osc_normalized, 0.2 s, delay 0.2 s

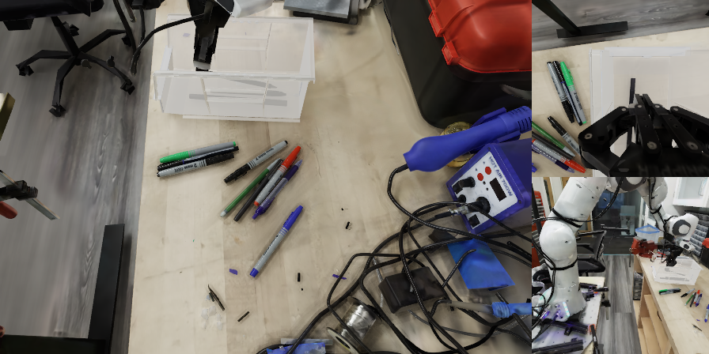R 557 262 79, -24 -1 -97, 13 99 -4, 8. Camera 623 -206 546, 5 46 -89, 100 -9 1

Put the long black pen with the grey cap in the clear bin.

[-0.001, 0.000, 0.003, 0.000, 0.000, 0.000, 1.00]
